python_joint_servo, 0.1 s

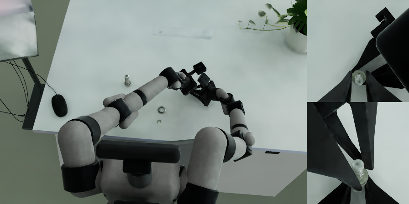R joints -23 25 -20 -51 12 -16 -58, 555 -174 12, 39 80 -46, 90 -44 0, 17. L joints -37 -17 -41 -46 4 40 -24, 554 -172 49, 30 -50 -81, -86 -51 0, 19. Camera -279 -49 1297, 51 3 -86, 6 -100 0
right.servo_j([-0.398, 0.444, -0.357, -0.882, 0.218, -0.287, -1.012])
right.gripper.move(0.017)
left.servo_j([-0.640, -0.296, -0.719, -0.794, 0.067, 0.694, -0.421])
left.gripper.move(0.019)

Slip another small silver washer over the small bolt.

right.gripper.move(0.000)
left.servo_j([-0.640, -0.296, -0.718, -0.794, 0.066, 0.693, -0.422])
left.gripper.move(0.016)
